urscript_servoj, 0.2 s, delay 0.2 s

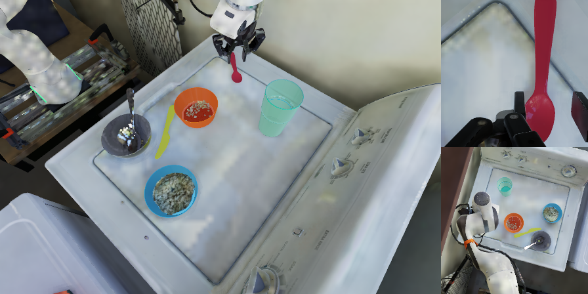R joints 24 27 9 -89 6 113 67, 547 391 69, -16 13 -98, 62 79 1, 43. Camera 868 -42 544, -30 34 -89, 75 66 -1
servoj([0.4211, 0.4779, 0.1652, -1.5484, 0.1084, 1.9676, 1.1764])
rq_move(132)

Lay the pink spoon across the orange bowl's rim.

servoj([0.4248, 0.4966, 0.1750, -1.6042, 0.1401, 2.0406, 1.2098])
rq_move(134)
